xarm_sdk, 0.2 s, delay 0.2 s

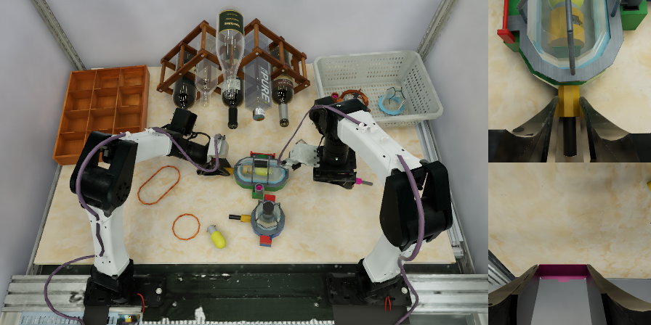R 265 -266 111, -8 -8 -99, 99 -10 -7, 46. L 342 51 21, -10 -87 -48, -99 14 -4, 20. Camera -153 -37 957, 48 4 -87, 0 -100 -4
right.set_servo_cartesian([265.5, -266.1, 111.5, -176.1, 5.2, 84.7])
right.set_gripper_position(440)
left.set_servo_cartesian([342.4, 50.6, 20.8, -174.8, -61.1, -102.6])
left.set_gripper_position(195)

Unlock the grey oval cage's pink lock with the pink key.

right.set_servo_cartesian([264.1, -303.7, 62.3, -180.0, 18.8, 81.7])
right.set_gripper_position(0)
left.set_servo_cartesian([334.5, 58.6, 17.0, -179.0, -61.4, -99.6])
left.set_gripper_position(0)
